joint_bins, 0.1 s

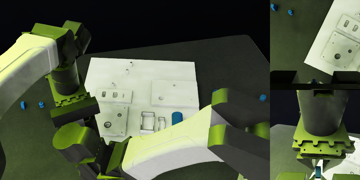R joints 65 98 49 26 51 18, 289 80 126, 95 20 -24, 21 -98 1, 9. L joints -28 106 94 -68 -8 -38, 311 82 136, 22 4 -97, 19 -98 0, 18. Camera -131 12 717, 65 -12 -75, -19 -98 0

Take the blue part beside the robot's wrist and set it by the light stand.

128 128 128 128 128 128 0 128 128 128 128 128 128 0
